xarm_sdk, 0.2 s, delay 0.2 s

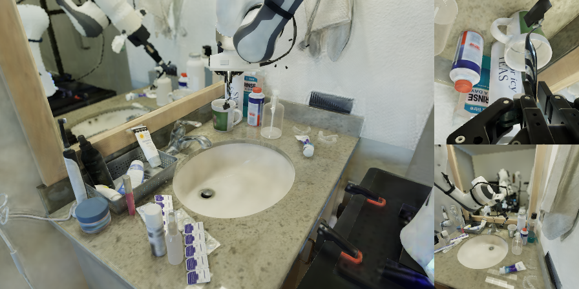R 662 -174 222, 35 -43 -83, 79 62 2, 14. Camera 112 575 504, 54 -68 -50, -78 -62 0
arm.set_servo_cartesian([661.9, -173.9, 222.3, 178.7, 33.5, 127.3])
arm.set_gripper_position(139)

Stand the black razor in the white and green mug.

arm.set_servo_cartesian([685.5, -195.9, 231.8, 180.1, 37.5, 129.2])
arm.set_gripper_position(3)
